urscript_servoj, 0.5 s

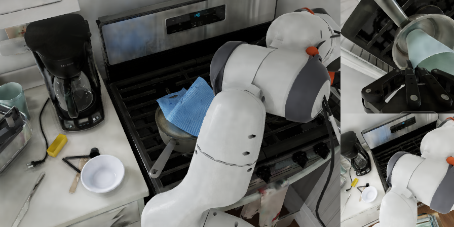R joints -35 29 -21 -96 32 135 -38, 476 -561 154, 32 -7 -94, 53 84 12, 5. Camera -243 115 969, 64 -14 -76, -22 -98 -1
servoj([-0.6085, 0.5036, -0.3630, -1.6734, 0.5539, 2.3563, -0.6683])
rq_move(240)

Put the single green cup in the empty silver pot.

servoj([-0.6074, 0.4945, -0.3628, -1.6818, 0.5528, 2.3559, -0.6684])
rq_move(254)
